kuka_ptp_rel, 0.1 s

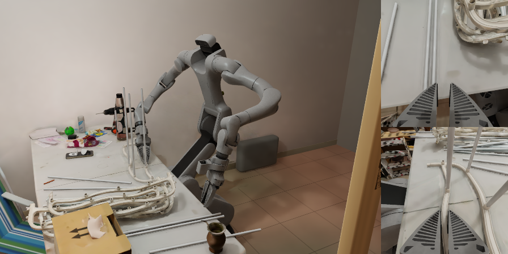R joints -92 -61 -17 -106 17 -7 40, 198 -150 19, 23 66 -71, 94 -33 0, 15. L joints 110 67 -26 -106 -48 60 -22, 212 488 64, 29 -11 -95, -28 -96 2, 28. Base. Camera 1039 1577 941, -53 -78 -34, -83 56 0

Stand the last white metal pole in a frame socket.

R: GRIP(8.5)
L: PTP_REL {A1 -7.14, A2 3.62, A3 8.78, A4 3.41, A5 -1.42, A6 1.49, A7 -1.04}
L: GRIP(20.8)
